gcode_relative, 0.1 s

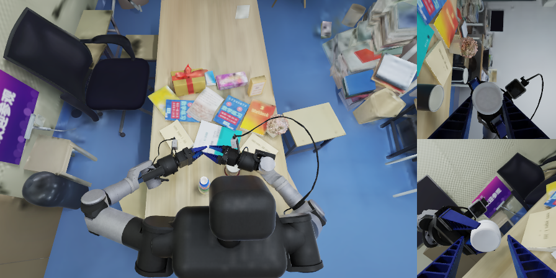R 386 55 259, 37 93 3, 75 -28 -60, 64. L 389 66 261, 47 -88 -9, 7 -6 100, 41. Camera 13 42 1261, 39 1 -92, -3 -100 -2

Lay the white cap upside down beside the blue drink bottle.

T1 G91 G1 X-3.3 Y-9.0 Z-0.7 A0.0 B0.0 C0.0 S64.6
T2 G91 G1 X-5.1 Y10.8 Z-0.6 A0.4 B-0.1 C0.0 S0.4
